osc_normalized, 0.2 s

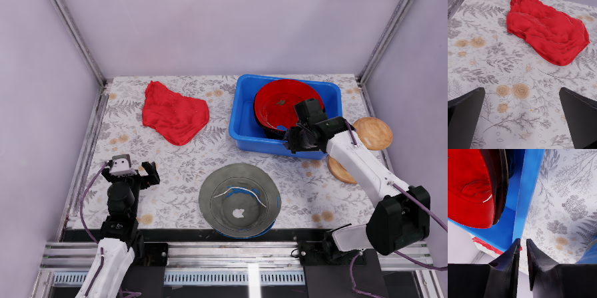R 316 -176 181, 46 2 -89, -89 -2 -46, 9. L 259 308 128, 99 7 -14, 9 -98 15, 92. Camera -186 16 976, 51 1 -86, 0 -100 -2

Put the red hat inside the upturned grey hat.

[0.051, -0.005, -0.001, 0.001, 0.001, -0.055, 0.82, 0.000, 0.000, 0.000, 0.000, 0.000, 0.000, -1.00]
